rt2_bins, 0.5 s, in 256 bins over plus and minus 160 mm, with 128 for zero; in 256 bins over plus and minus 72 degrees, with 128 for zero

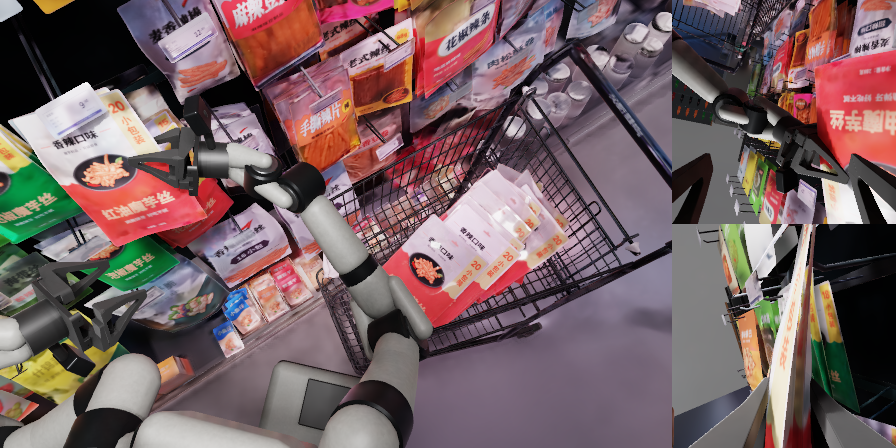R 396 231 1324, -23 92 32, 91 32 -27, 22. L 209 202 1305, 74 -44 -52, 38 90 -22, 90. Camera 116 -202 1954, 32 17 -93, 19 -98 -11

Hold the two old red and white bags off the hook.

0 129 128 128 128 128 127 211 128 128 128 128 128 128 2
